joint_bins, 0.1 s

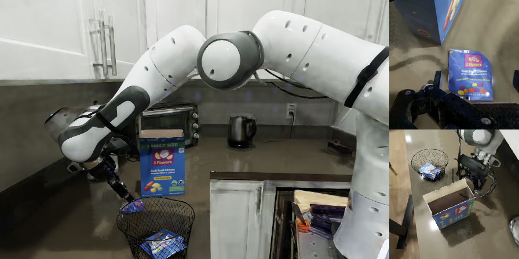R joints 5 64 1 -61 -24 102 -38, 672 -36 53, -33 -44 -84, -81 59 1, 88. Camera 204 519 447, 36 -90 -23, -93 -37 0

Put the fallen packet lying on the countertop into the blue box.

128 130 128 128 128 130 128 254
